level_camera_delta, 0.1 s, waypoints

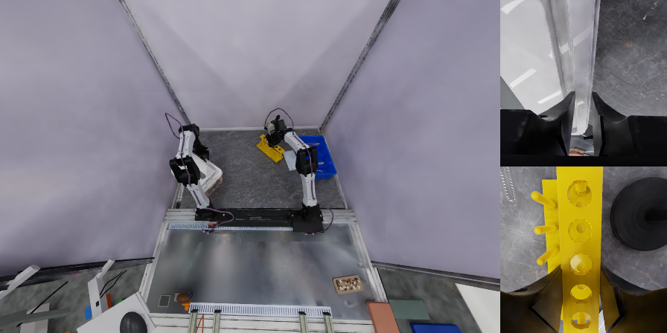R 132 874 689, -42 80 44, 74 2 68, 39. L -329 791 504, -4 100 -4, 61 5 79, 19. Camera 955, -3 87 49, 100 4 0

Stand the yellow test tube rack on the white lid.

R500488503501501501461 L500500500500500500481
